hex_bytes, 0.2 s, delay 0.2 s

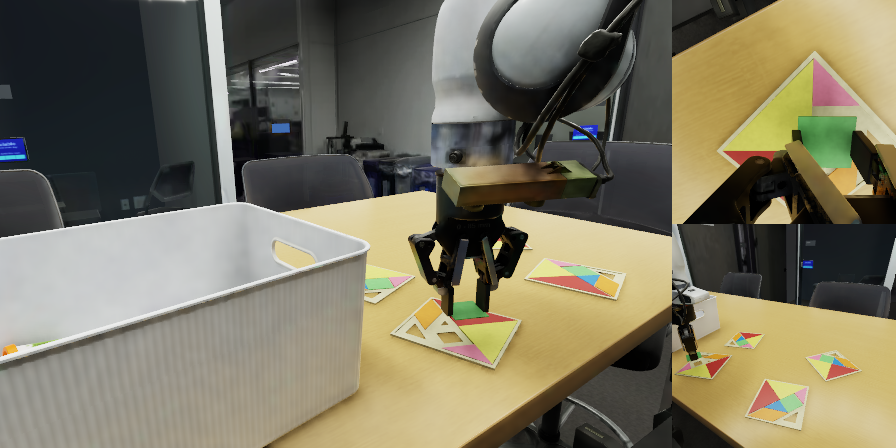R 154 222 445, 2 100 0, -99 2 -13, 41. Camera 273, 0 26 97, 100 2 0

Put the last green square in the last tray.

7FF80584F800800800FE3
